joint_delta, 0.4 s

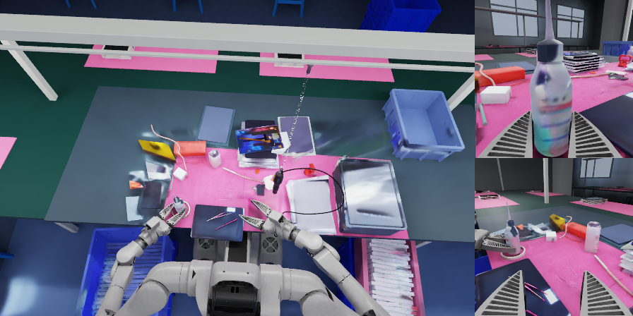R joints -137 -57 15 -145 37 -13 20, 344 -35 150, 51 78 -35, 84 -55 0, 79. L joints 135 39 -15 -97 -37 -26 -38, 379 297 37, 81 -55 -21, -56 -83 0, 51. Camera -104 -6 1400, 50 2 -87, 6 -100 1

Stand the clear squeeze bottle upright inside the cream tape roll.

R500500500500500500500502 L498500502502501495499460
